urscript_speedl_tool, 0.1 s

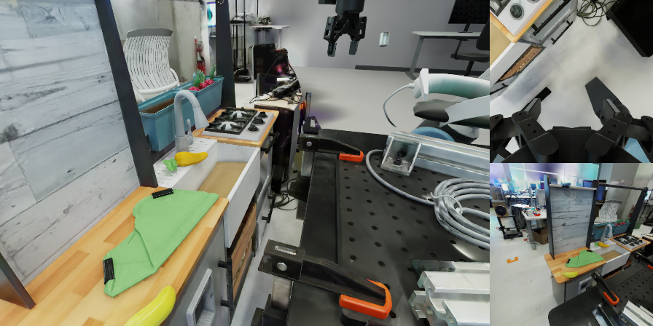R 294 95 851, 0 100 -2, 86 1 51, 85. Camera 752, 0 49 87, 100 0 0

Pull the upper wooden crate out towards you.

speedl(in_tool([-0.008, -0.071, 0.126, 0.24, 0.03, 0.16]), a=5)
rq_move(0)
